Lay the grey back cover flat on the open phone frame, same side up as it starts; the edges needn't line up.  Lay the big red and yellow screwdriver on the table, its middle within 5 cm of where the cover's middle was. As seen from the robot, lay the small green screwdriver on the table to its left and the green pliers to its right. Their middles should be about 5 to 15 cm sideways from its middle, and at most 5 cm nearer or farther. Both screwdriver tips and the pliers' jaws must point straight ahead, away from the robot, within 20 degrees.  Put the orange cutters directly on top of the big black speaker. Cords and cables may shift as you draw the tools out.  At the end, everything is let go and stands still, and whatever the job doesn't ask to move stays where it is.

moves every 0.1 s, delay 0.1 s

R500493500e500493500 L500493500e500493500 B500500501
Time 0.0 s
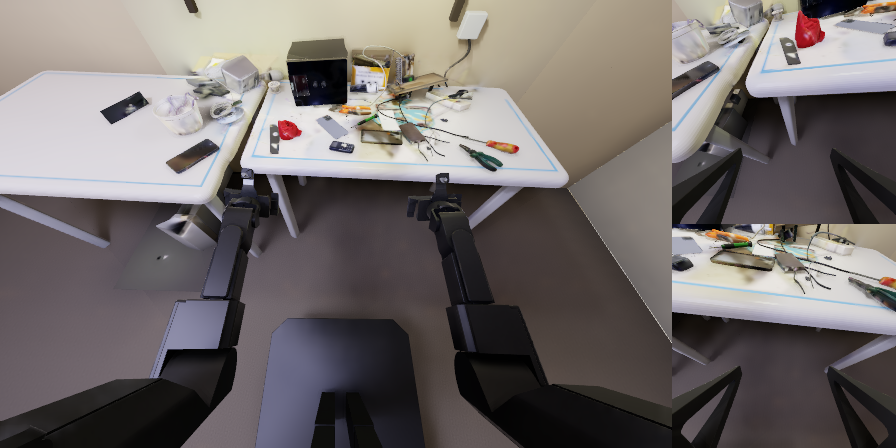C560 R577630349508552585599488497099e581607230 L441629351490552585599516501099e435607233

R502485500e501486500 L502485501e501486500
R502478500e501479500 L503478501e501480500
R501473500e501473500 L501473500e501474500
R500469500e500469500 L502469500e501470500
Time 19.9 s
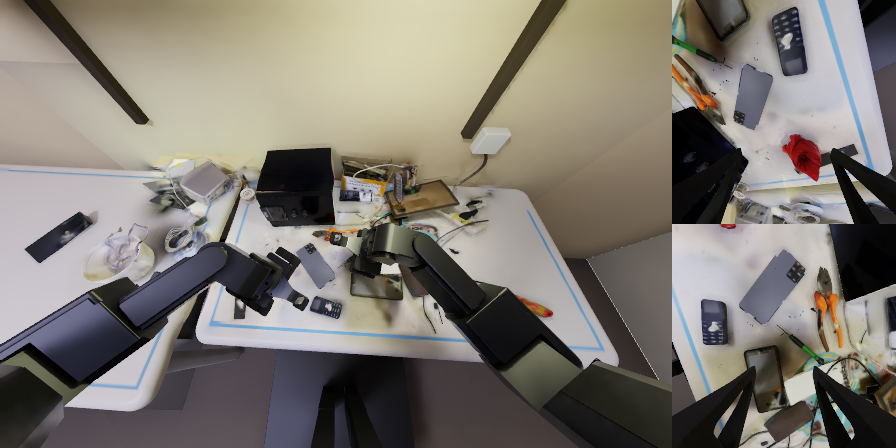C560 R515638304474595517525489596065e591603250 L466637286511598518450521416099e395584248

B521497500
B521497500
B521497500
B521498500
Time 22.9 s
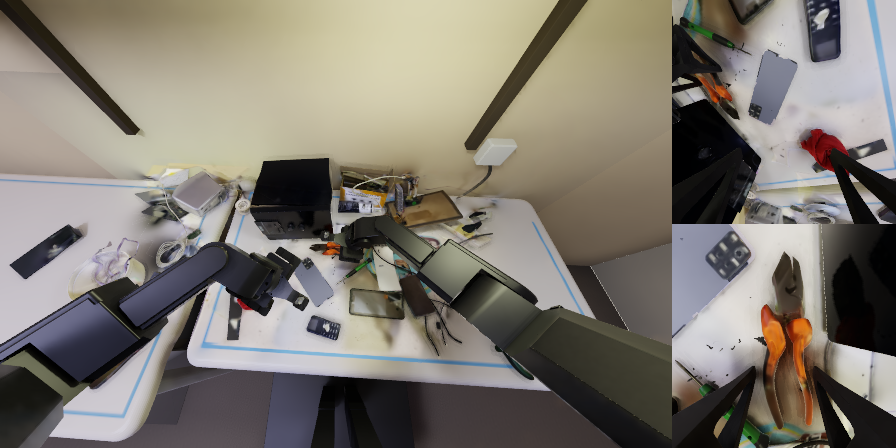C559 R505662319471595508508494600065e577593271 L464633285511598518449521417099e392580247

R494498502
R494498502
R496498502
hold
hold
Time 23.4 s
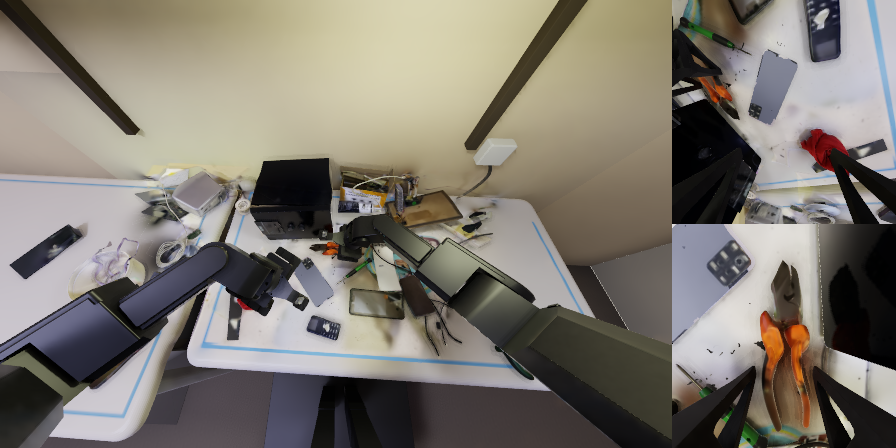C559 R504662320471595508507493600065e576593272 L464633285511598518449521417099e392580247

hold
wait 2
R499500499500500500488
R499500498500500500488
R500500498500500500470
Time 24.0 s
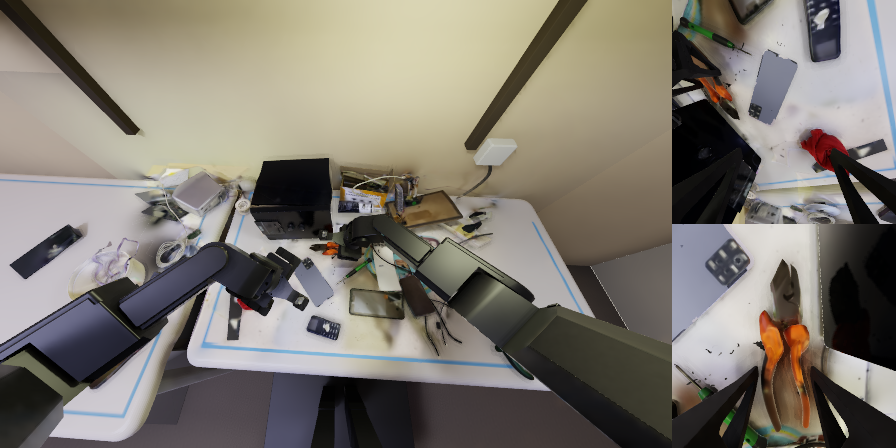C559 R504662320471595508507493600053e576593272 L464633285511598518449521417099e392580247

R500500498500500500477
R500500498500500500483
R500500498500500500483
R500500498500500500483
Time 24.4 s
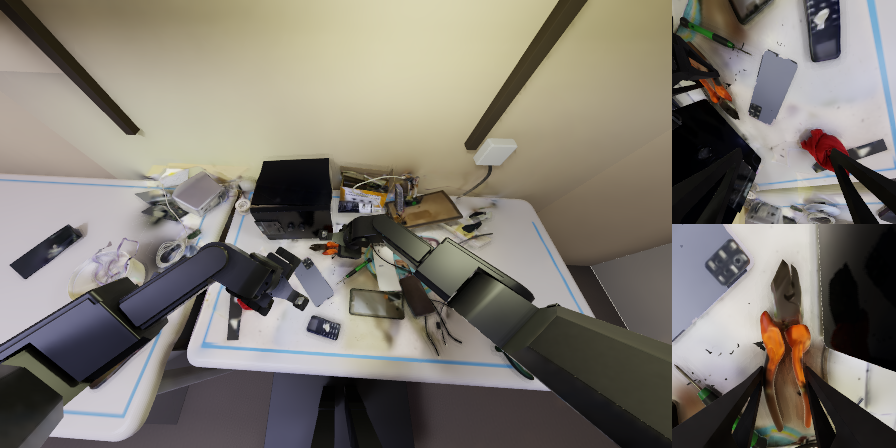C559 R504662320471595509507493600047e576593271 L464633285511598518449521417099e392580247

R499489496
R500479494
R497465486500501502490
R499458479501503503490
R497446480502505503490
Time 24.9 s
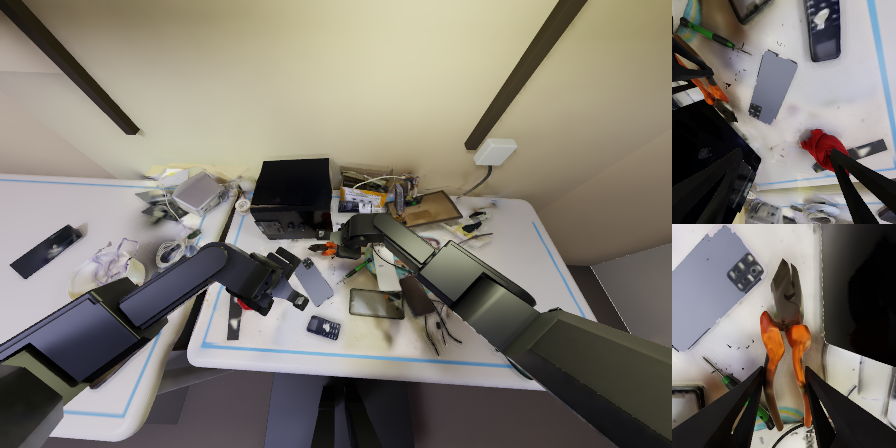C559 R504653315475597508508494599047e577595268 L464633285511598518449521417099e392580247

R494435484502505503490
R486425498503504505490
R485424505504505504490
R483430509504504504490e511472543
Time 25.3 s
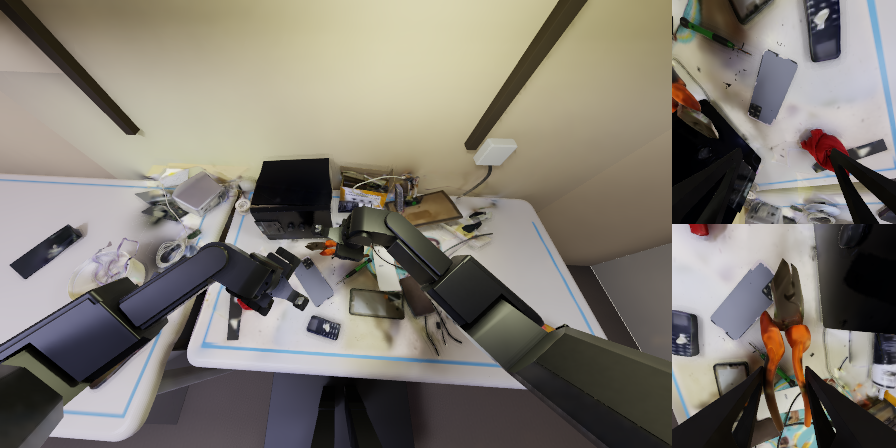C559 R503632309480598507517497598047e580594267 L464633285511598518449521417099e392580247

R481432511505502505490e523449567
R499451511508498498490
R503469505504499498490
R498486495e507482516
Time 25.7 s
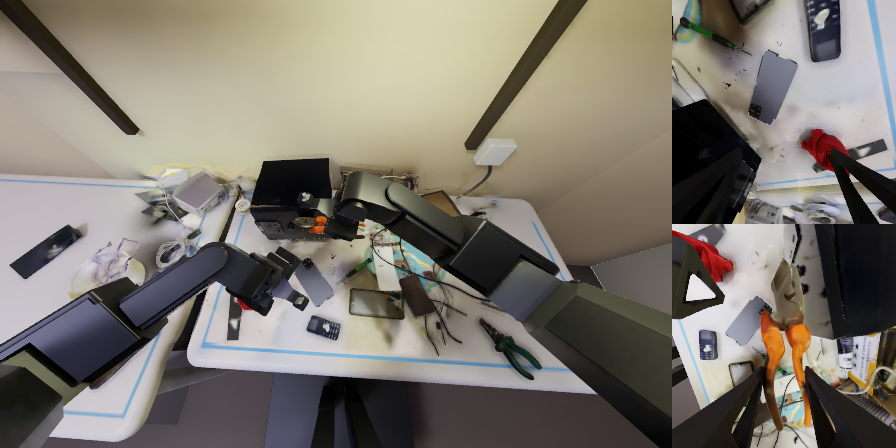C559 R497613313476596510523495597047e583583282 L464633285511598518449521417099e392580247

R501491499502497500490
R504492503
R504494502
R502493501
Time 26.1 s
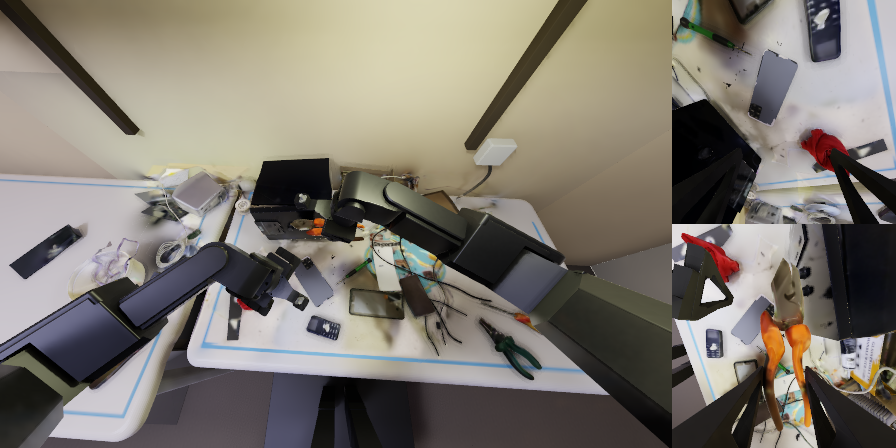C559 R497612312477597511521494598047e584580285 L464633285511598518449521417099e392580247

R502494501
R502494502
R502495502
R501496502
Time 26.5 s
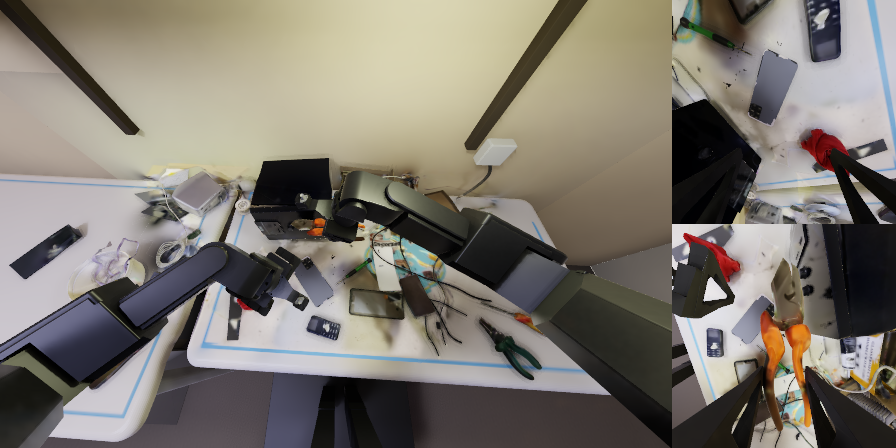C559 R497611312476597511520494598047e584580285 L464633285511598518449521417099e392580247

R500497502
R500498501
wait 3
R494497509500502500490
R488495518500504499490
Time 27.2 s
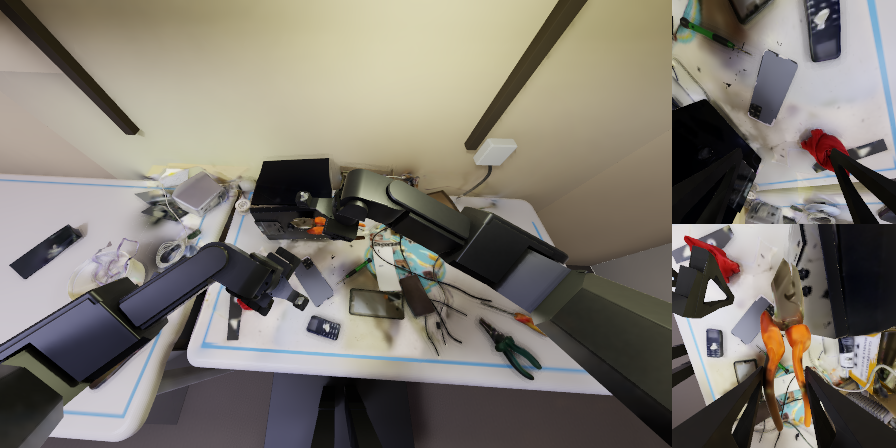C559 R497611312476596511521494598047e584579286 L464633285511598518449521417099e392580247

R477494534499507499490e475479529
R466495542499509499490e465473536
R465501550500510495490
R461509550497511496490
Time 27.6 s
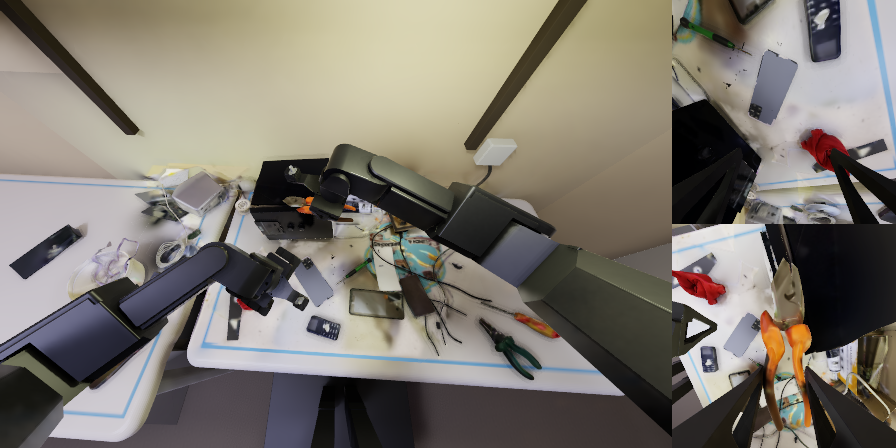C559 R487605329477596515533493594047e573570297 L464633285511598518449521417099e392580247

R463515546496511497490e450473526
R470514545497510496490e454468524
R487522532499506493490
R492531517498505496490
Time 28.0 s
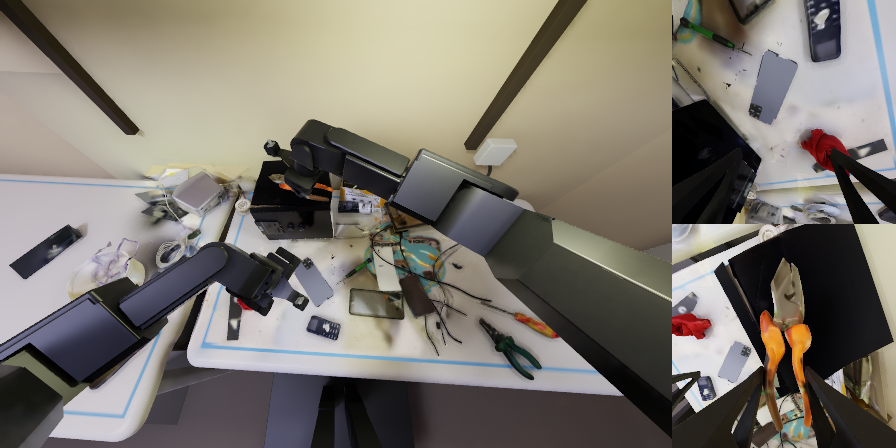C559 R474608346479596516544495590047e559562305 L464633285511598518449521416099e392580247

R498533503498503497490
R501529498498502496490e491498500
R499525493498500497490e493497501
R501524494499499496490
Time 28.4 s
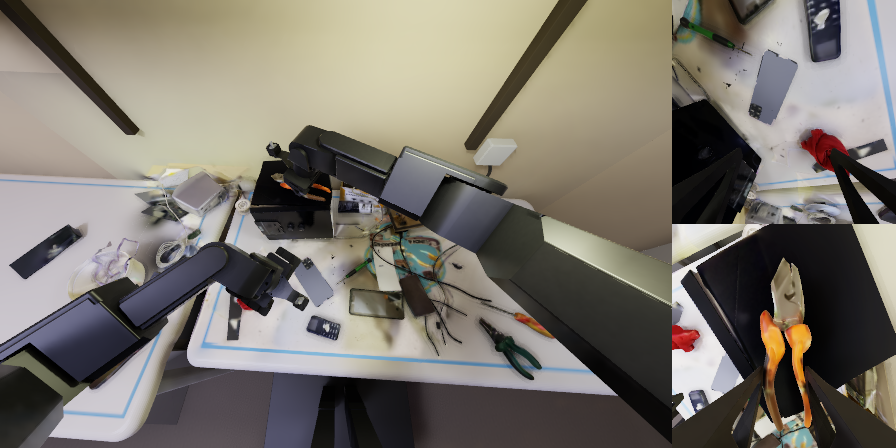C559 R474617346481597515545496589047e555561306 L464633285511598518449521417099e392580247

R500512500
R500508499
R498506497
R498506497
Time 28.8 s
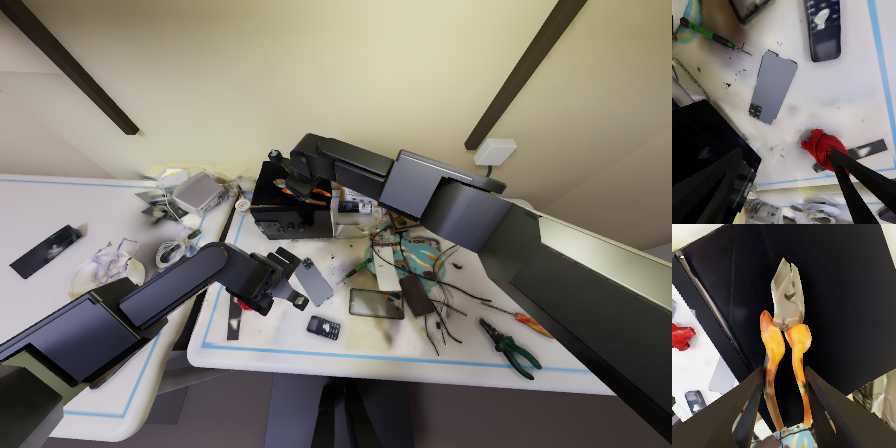C559 R474618347481597515546495589047e554561306 L464633285511598518449521417099e392580247

R498506497
R498506497
R498505497
R499504497
R500504498
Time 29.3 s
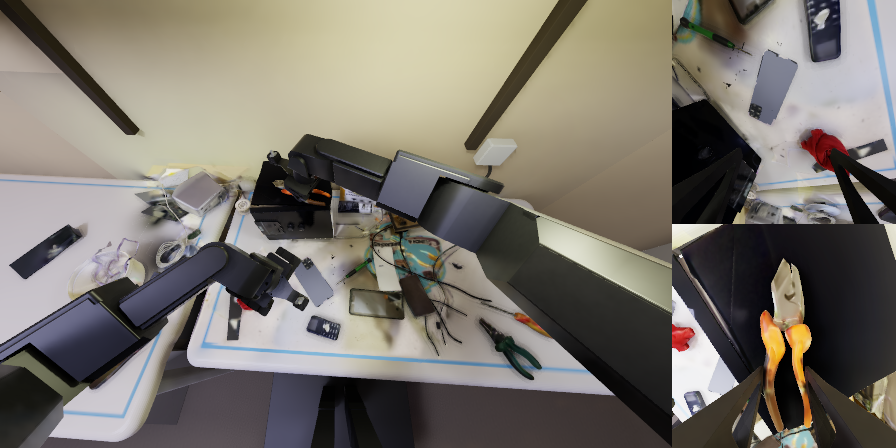C559 R474619347482597515546495589047e553561306 L464633285511598518449521417099e392580247

R501502499
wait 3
R501501500500500500514
R501501500500500500510
R501501500500500500508
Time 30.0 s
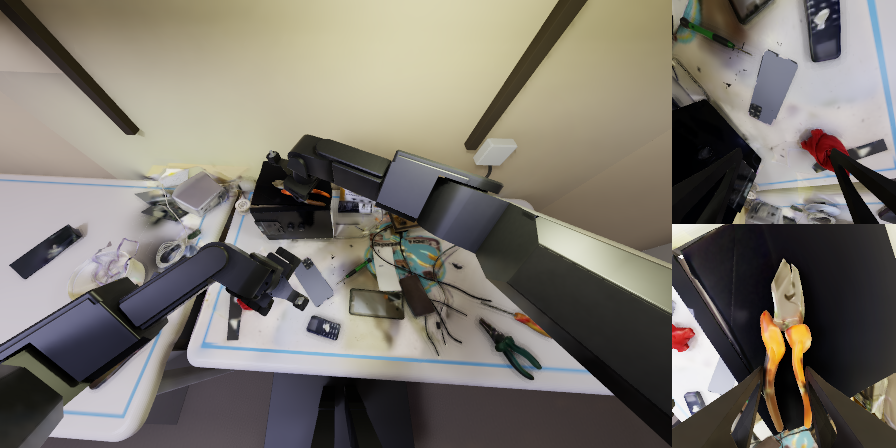C559 R474619347482597515546494589056e553561306 L464633285511598518449521417099e392580247

hold
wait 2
R500499500500500500507
R501498500500500500507
R503487499
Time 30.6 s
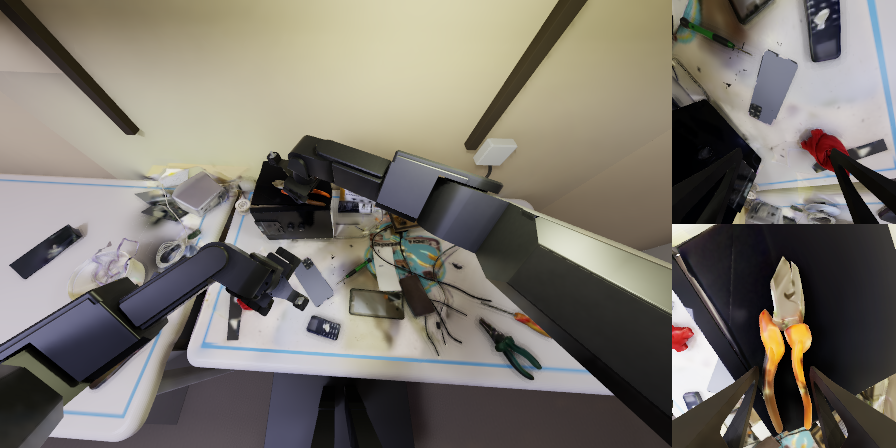C559 R474619347482597515546494589062e554561306 L464633285511598518449521417099e392580247

R505475497
R513462495e525483508 Le497494506
R524455495e536478509 Le496493507
R546464495503498499500 L496499500
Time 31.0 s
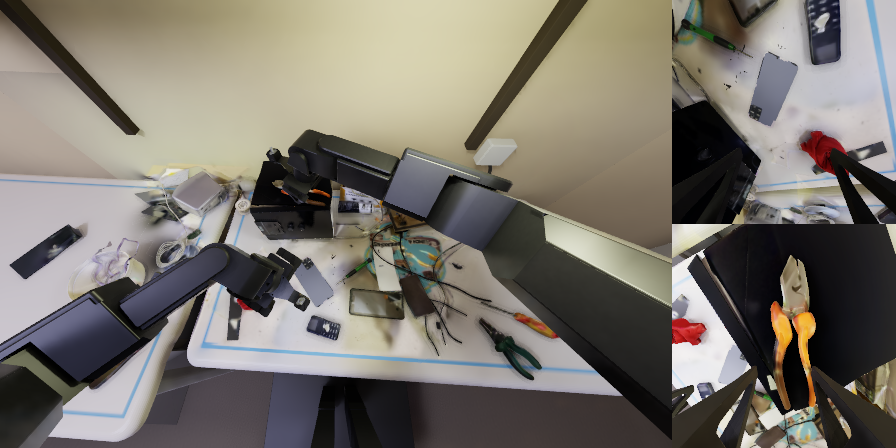C559 R479610344483598514547496588062e561559306 L465633285511598517449521417099e392580248

R555479485501497500500 L498498501
R562489480499498499500
R563493477e564485487
R560495475499498500500e562480485
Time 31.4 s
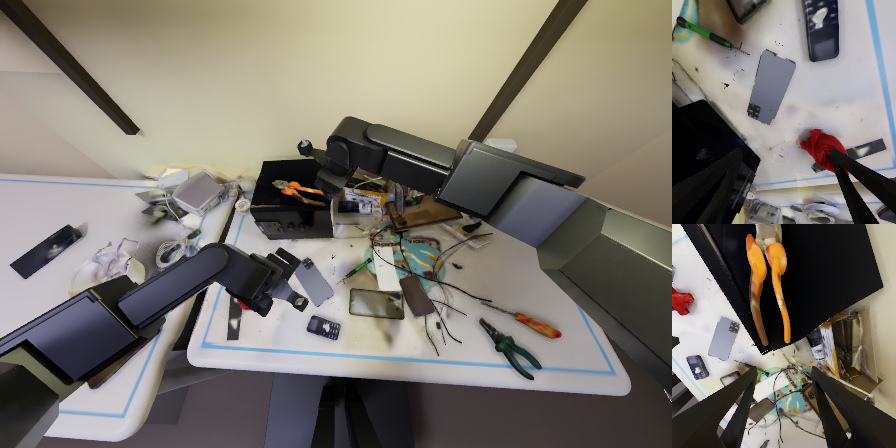C559 R502606339483598512547497588062e583554303 L464633285511598518449521417099e391579248

R564497474500496497500
R561496474500497499500
R559500471500497499500
R558506466498498499496e552480468 L504503502499503501500
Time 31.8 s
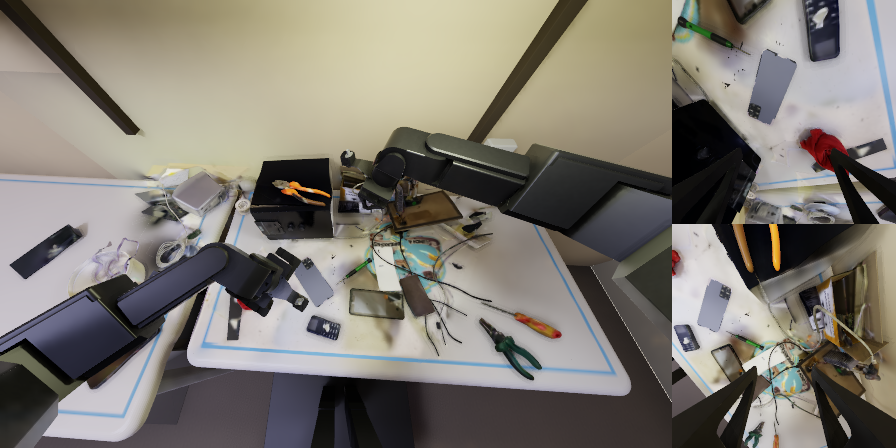C559 R528606331487598513544494590062e606548294 L464633285510598518449521417099e391579250

R558509463498498499500e549479466 L507508504498506502500e507500517
R560510463498497497500 L511510507497506502500e511501522
R558509465 L510512508497505503500
R557516461497499498500 L518517508496507503500
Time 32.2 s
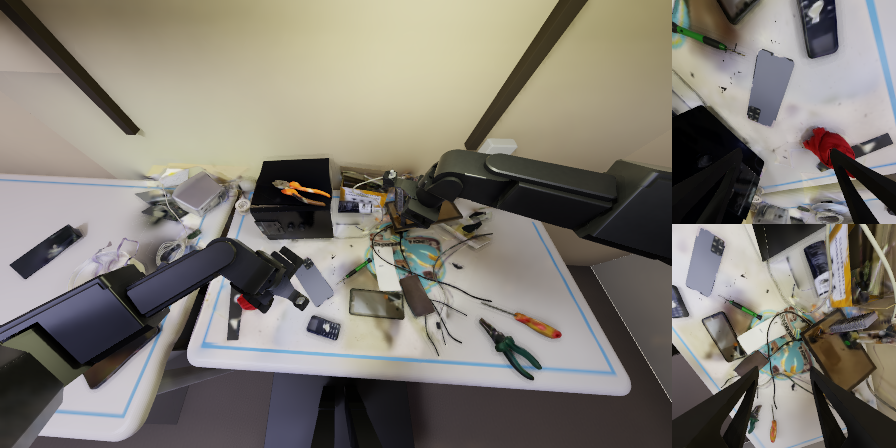C559 R550610319487599511543495590059e624542279 L465636287508599515442517420099e394578256

R558517459497499497500 L522521509495510504500
R557515461498499497500 L523522513495511504495e527502539
R557515461497499498500 L522521513495510504495e526496542
R557515461497499498500 L514522513497510506500
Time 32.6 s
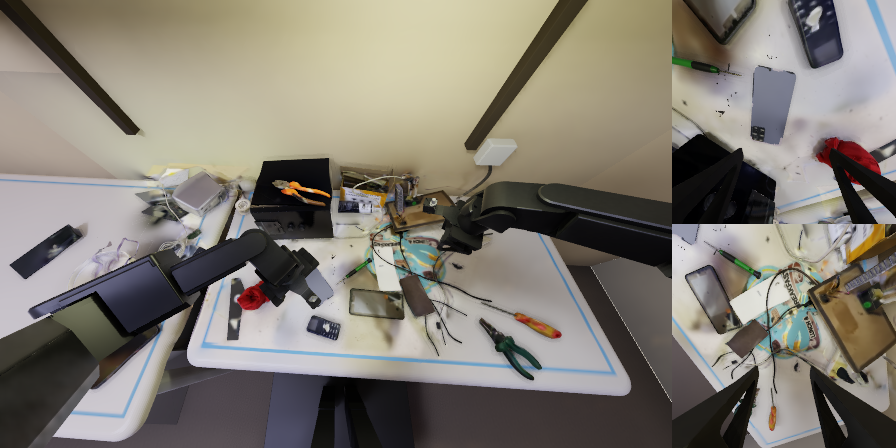C559 R573617305489599509541496591059e636534263 L473643290505600506429508430094e403580267

R559515462497500497500 L516523509496509504500
R560516462496501496500 L518522505495508503500e527495531
R563518464496502496500 L515521509497508504500e527490535
R564518465497502496495 L507518511500506504500
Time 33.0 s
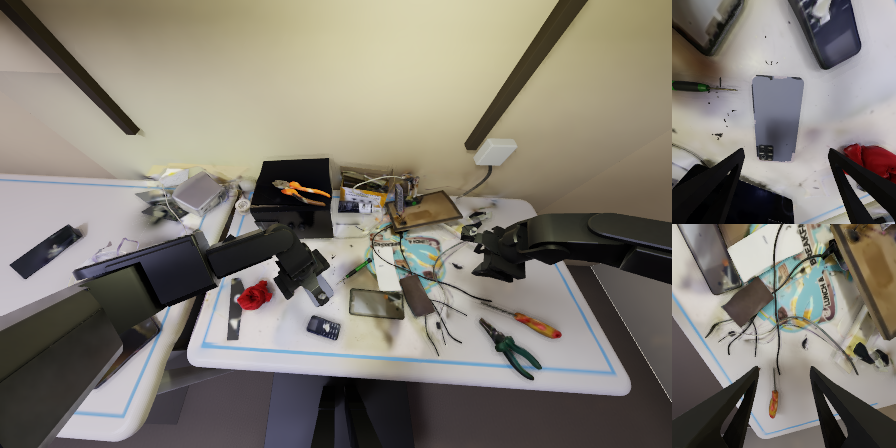C559 R593623292489599507538497593059e642526249 L478651293501600500420501440094e410578277

R567517464497502495495 L506517504
R566517463496502495500 L503518497499501501500
R566517463496502496500 L504518497e511499508
R566517463497502496500 L505515497e511498509
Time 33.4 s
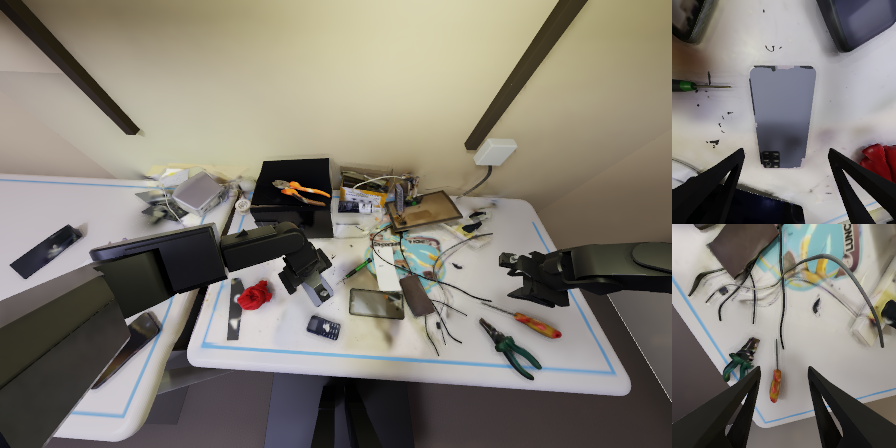C559 R615630280491599505536498593054e645520241 L478658294500600501420500440094e414576283

R568516463497502495500 L504510500
R562514464496502495500 L505508503
R557512468497502495500 L505509502
R544508475498502496500 L506506501
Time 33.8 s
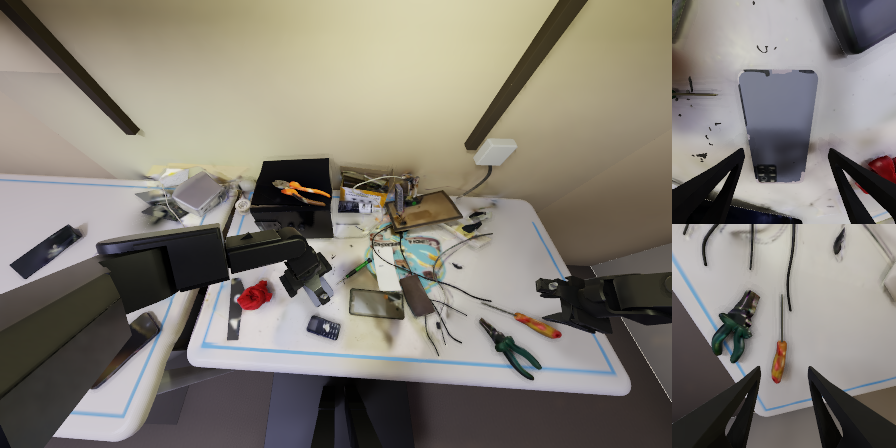C559 R636637268494600504536499593054e645517238 L478661294499600500420499440094e416576284

R536505479497502496500 L505503501
R520501488498501497500 L506501501
R511499494 L506501501
R504499495 L506501501
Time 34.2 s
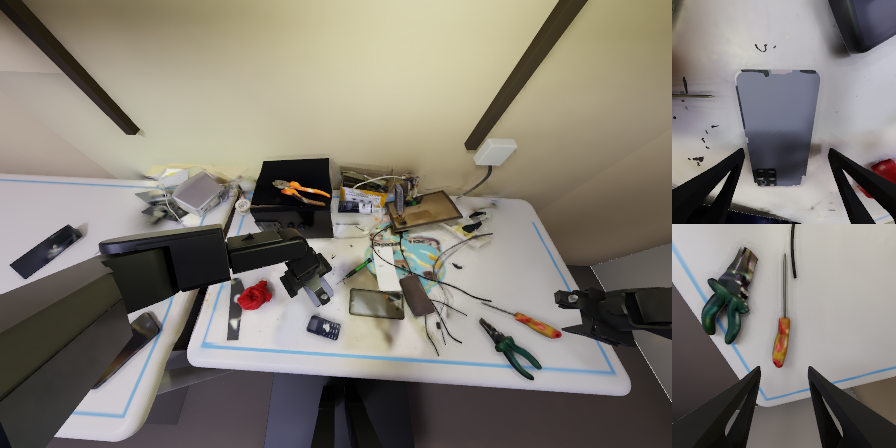C559 R644638264496600502537499593054e645518238 L478662294499600500420499440094e416576284

R504499495 L506501501
R504499495 L504500500
R504499495
R504499496
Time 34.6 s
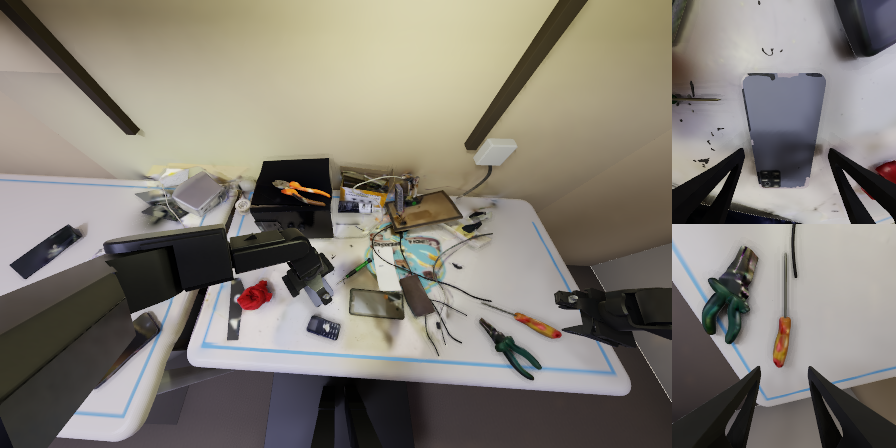C559 R644639264497600502537500593054e645518238 L479662294499600500419499441094e417576285

R504498498
R503498498
R501499499
hold
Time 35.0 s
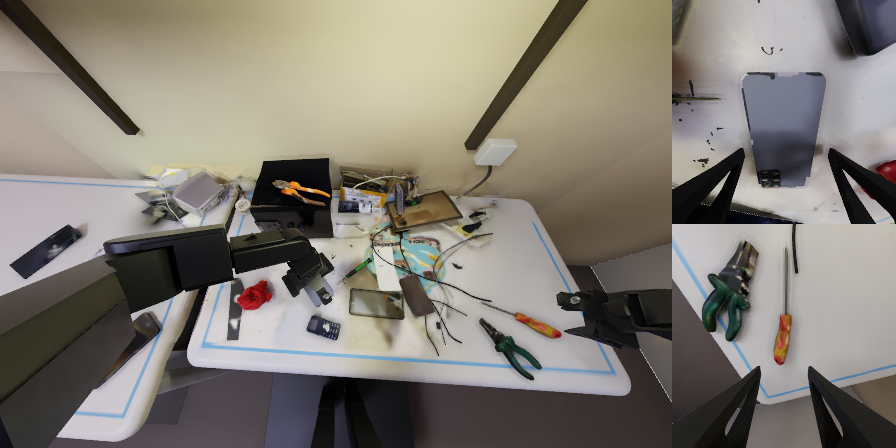C559 R645638263497600502537500593054e645517238 L479662294499600500419499441094e417577285

hold
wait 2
L502501501
L503503502
L503503501
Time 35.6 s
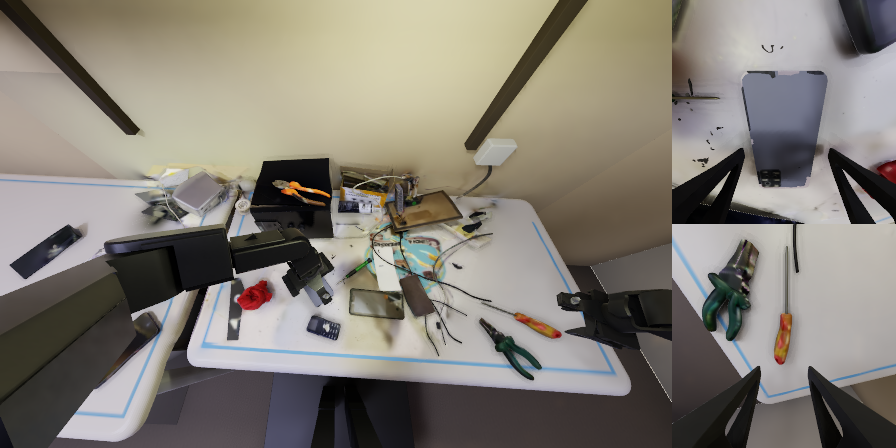C559 R645638263497600501537500593054e645517238 L479663295499600501419500441094e418577285

L501502499
L499502499
L499502499
L500502499
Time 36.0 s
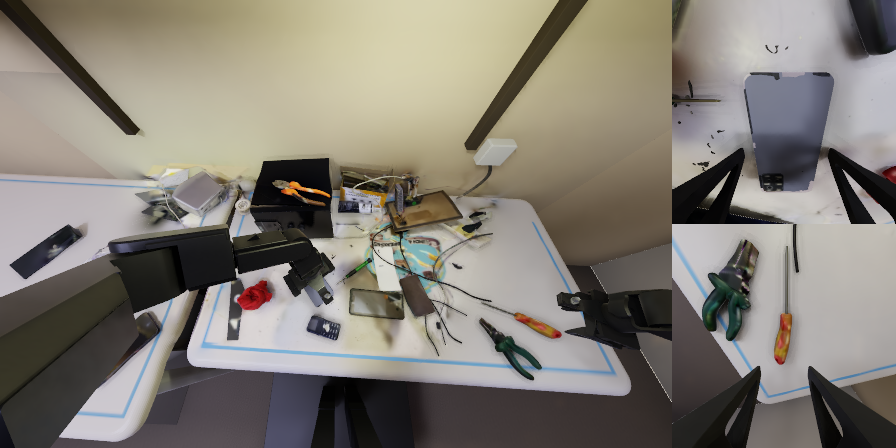C559 R645638263497600501537500593054e645517238 L479663295499600501419500441094e418577285

L500502499
L500503499
L500500500
hold
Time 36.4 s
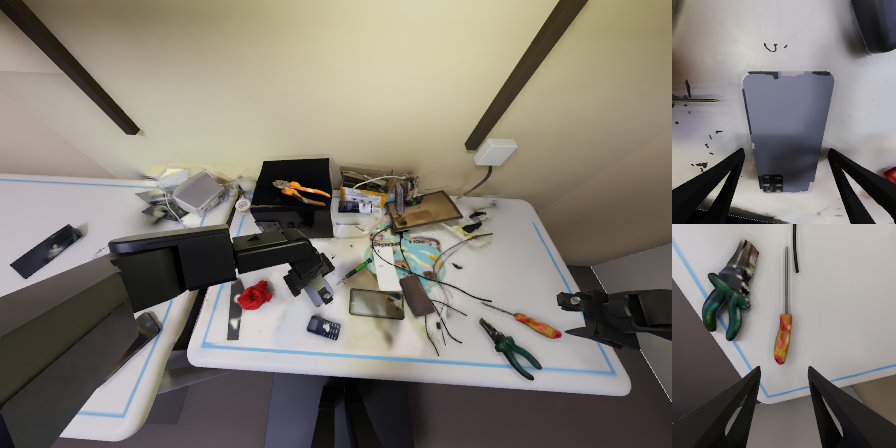C559 R645638263497600501537500593054e645517238 L479664295499600501419500441094e418577285

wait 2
L500501498499500500487
L500502499500500500487
L500501499500500500477
L499501500500500500484
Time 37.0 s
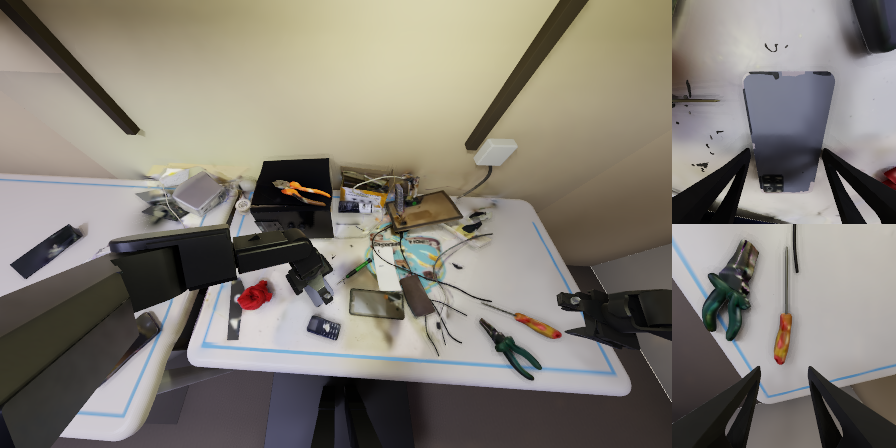C559 R645638263497600501537500593054e645517238 L480664295499600501419500441073e419577285

L499501500500500500492
L499501500500500500494
L499501500500500500494
L499501500500500500494
L498501500500500500504
hold
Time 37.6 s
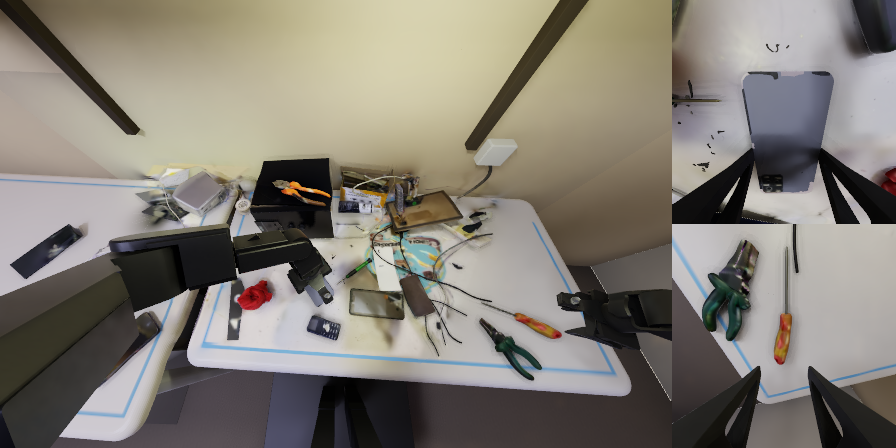C559 R645638263497600501537500593054e645517238 L480664295500600501419500441071e419577285

L498501499
L498501499
L498501499
L498501499
L498501499
L498501499
L498490499500499501500
L498479499
L504469498500492498500
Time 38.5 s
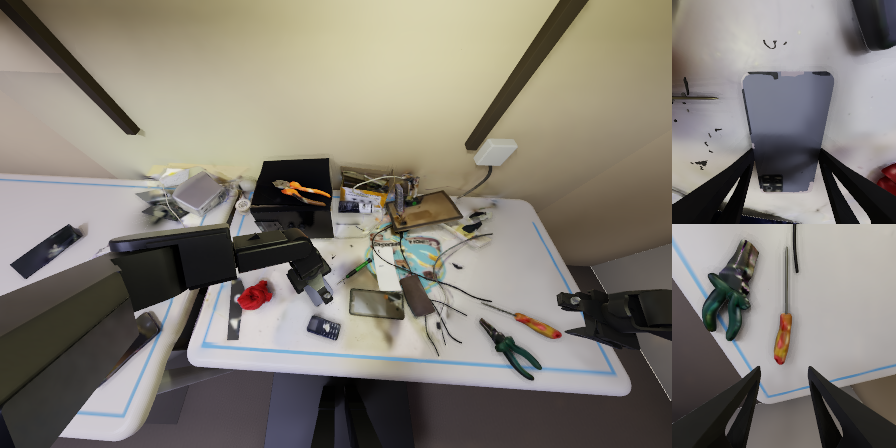C559 R645638263497600501537500593054e645517238 L480661295497600501419498441071e418577284

L508464498500487497500
L520475490500484498500
L534484486500483499500
L555492476499481497500e531525489
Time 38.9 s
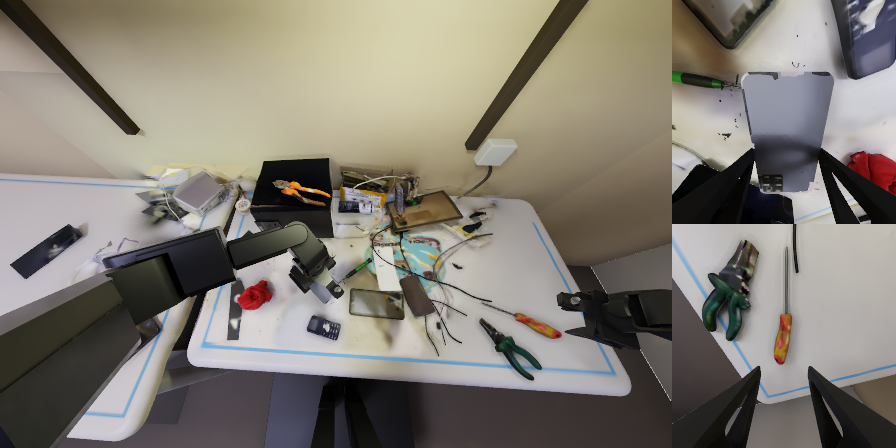C559 R645638263497600501537500593054e645517238 L485651293495600501435498424071e420583279

L572493474499479496500
L569496472499477497500
L567501468498473497500
L558504472498474498500e546522479
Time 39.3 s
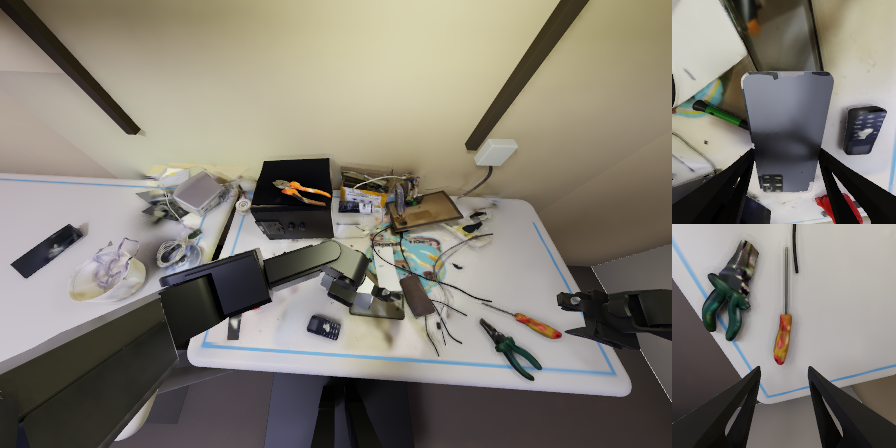C559 R645638263497600501537500593054e645517238 L513650283498600502467502406071e436593273

L554505477498476498500e544514485
L532514489500486500500
L518523488498493500500
L501525493498496502500
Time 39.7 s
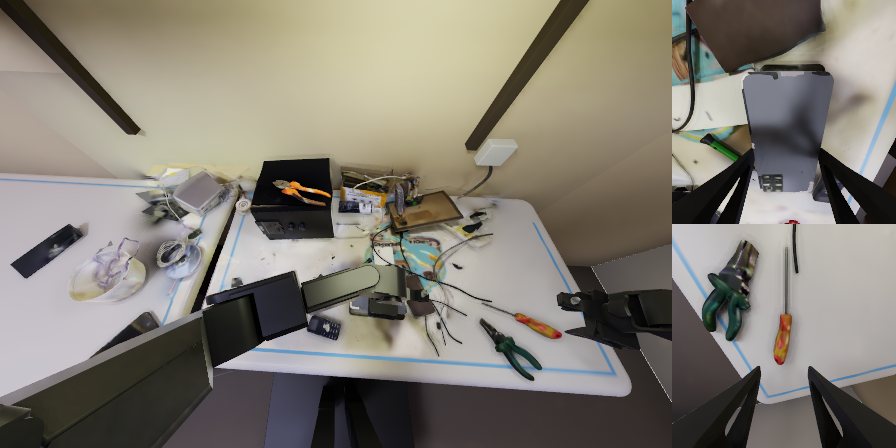C559 R645638263497600501537500593054e645517238 L531653277502600501491502400071e450599268

L496522497
L494518500e499496507
L496514499e500495509
L496507501
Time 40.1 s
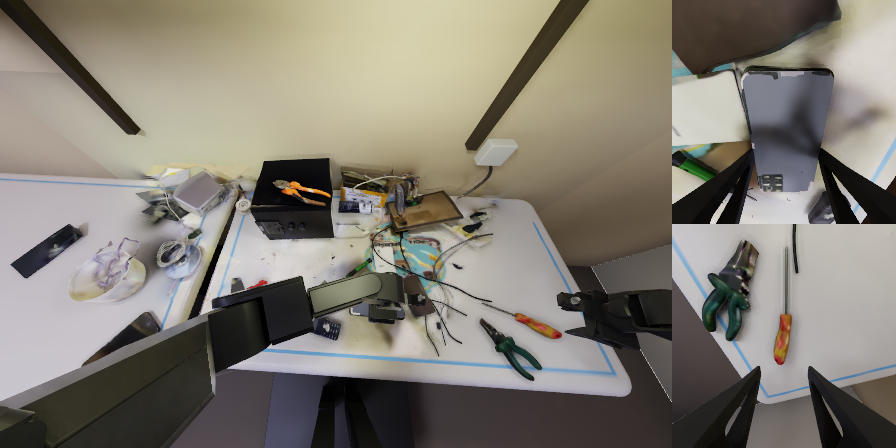C559 R645638263497600501537500593054e645517238 L530661275500600500492500400071e452599267

L496502505
L496501503
L496501502
L496501502
L496501502
L496501502
L498500502
L499500501
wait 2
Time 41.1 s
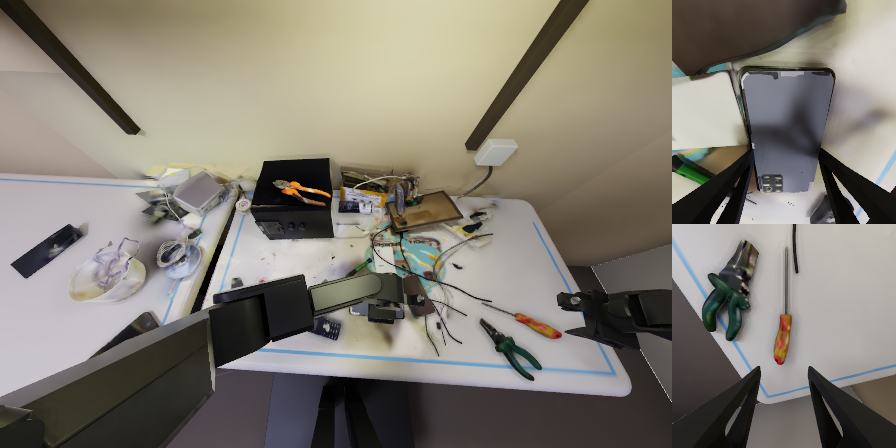C559 R645638263497600501537500593054e645517238 L530661276500600500492500400071e452598268

hold
L500500500500500500514
L500499500500500500510
L500499500500500500506
hold
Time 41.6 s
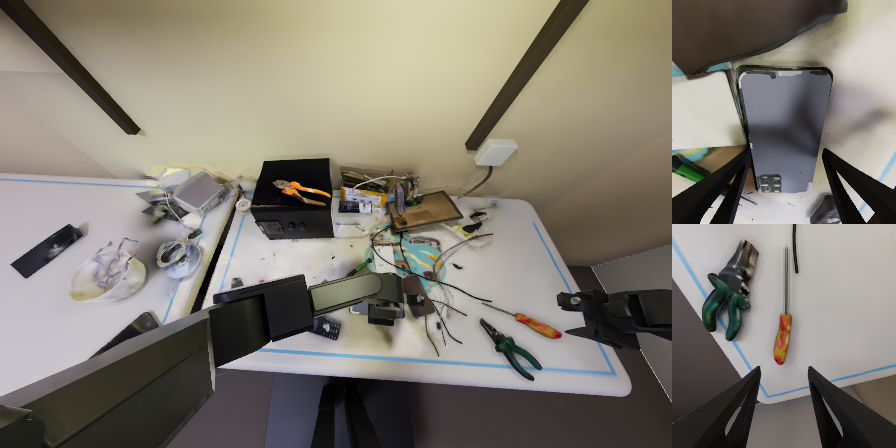C559 R645638263497600501537500593054e645517238 L530662276500600500492500400080e452598268

hold
hold
L500499500500500500505
L500498500500500500505
L500486500
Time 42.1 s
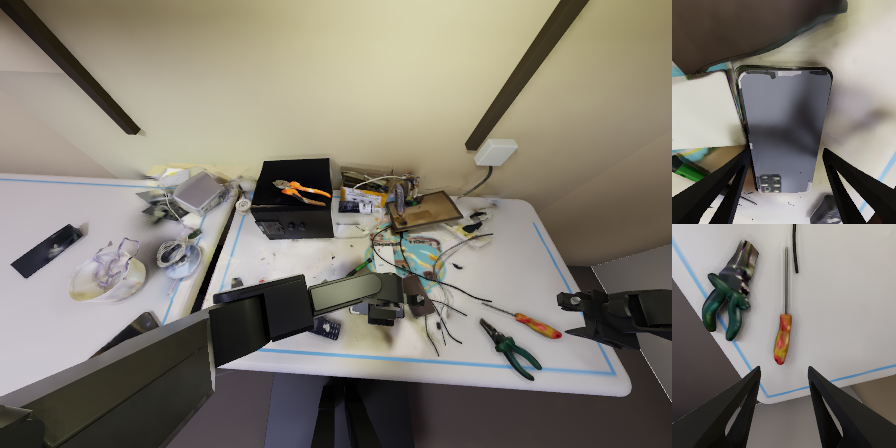C559 R645638263497600501537500593054e645517238 L530662276500600500492500400084e452598268

L500474501
L498463513502492497492e487493510
L491458526502484496492e480491512
L479465542504475496476
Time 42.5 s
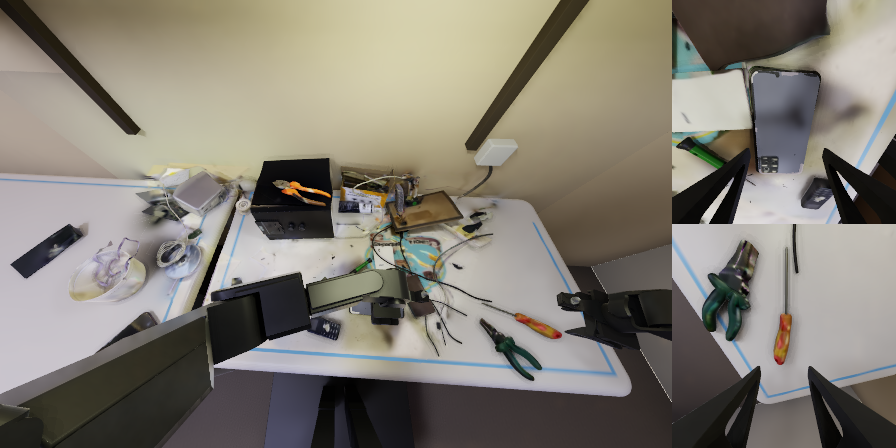C559 R645638263497600501537500593054e645517238 L529653278499600499500499400078e450598269

L476473548503466494482
L476480544502468495478
L478485537501471496487e482495502
L484490525501479496487e487493507
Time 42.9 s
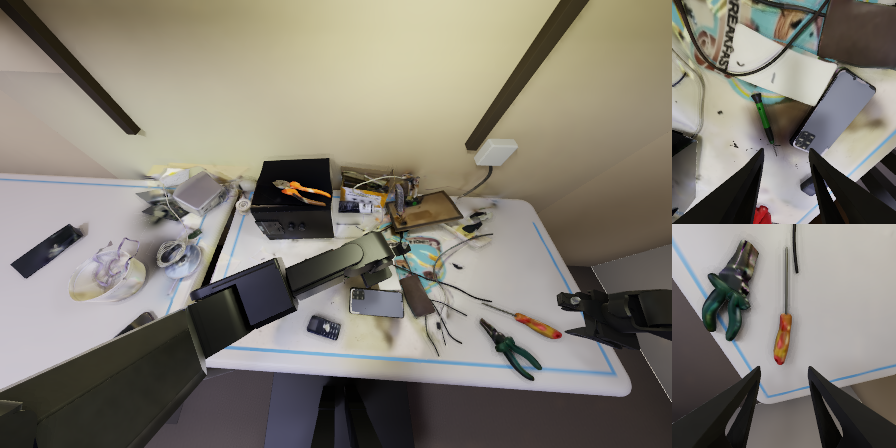C559 R645638263497600501537500593054e645517238 L520642297505600503549500413042e442596271

L486491522502487498495
L492493512501493499500
L498496503
L500497500
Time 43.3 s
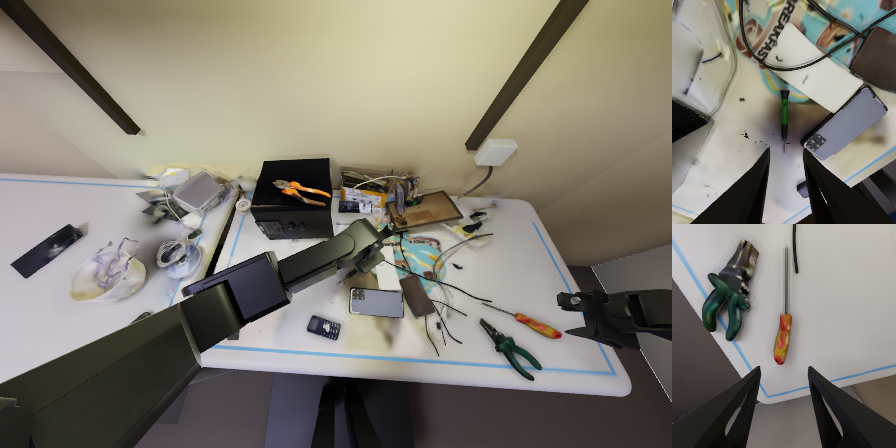C559 R645638263497600501537500593054e645517238 L517641303506600505558500419037e440595272

L500497500
L499497500
L499498500
hold
hold
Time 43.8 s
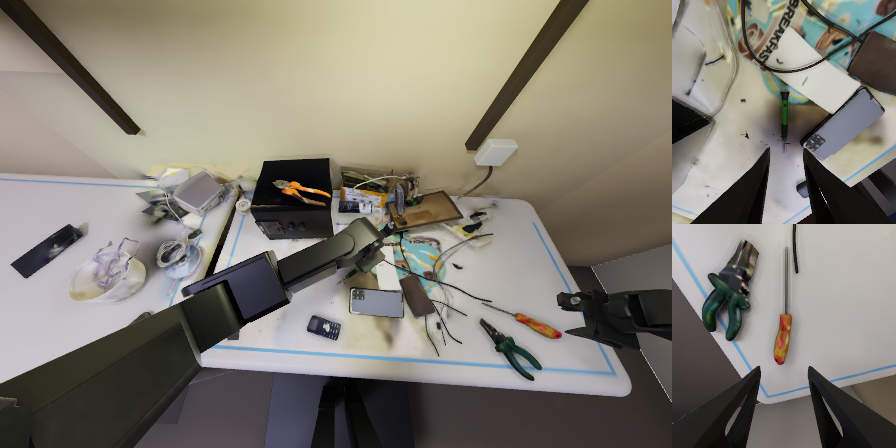C559 R645638263497600501537500593054e645518238 L518640303507600505558500419037e440595272

hold
R500508499500502500500 L499511500499500502500
R500518499500504499500 L499521500498500503500
R501529496498505499500 L500537500496500506500
R499535497498505499500 L501545499495501507500e516496511
